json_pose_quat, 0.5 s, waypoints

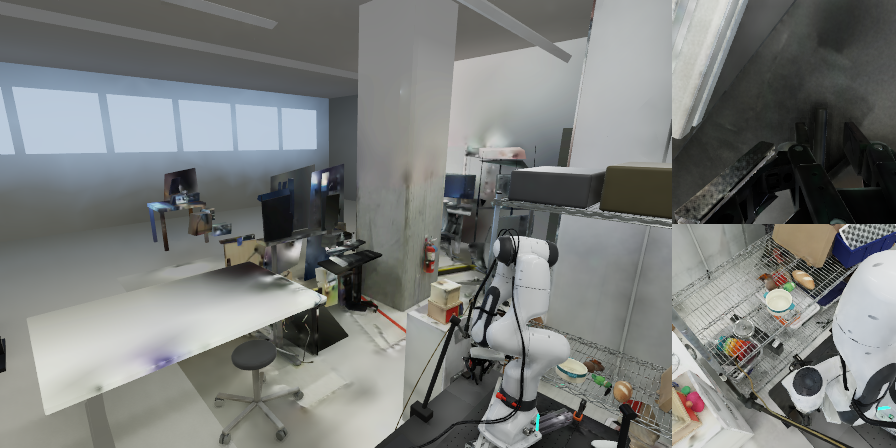R 174 248 26, -9 -5 -99, -69 72 3, 28. Camera -1171 -425 1085, 59 77 -24, 79 -61 0
{"arm": {"position": [0.174, 0.248, 0.026], "rotation": [0.052, 0.371, -0.927, 0.007], "gripper": 0.028}}

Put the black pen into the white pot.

{"arm": {"position": [0.175, 0.241, 0.035], "rotation": [0.050, 0.374, -0.926, 0.014]}}
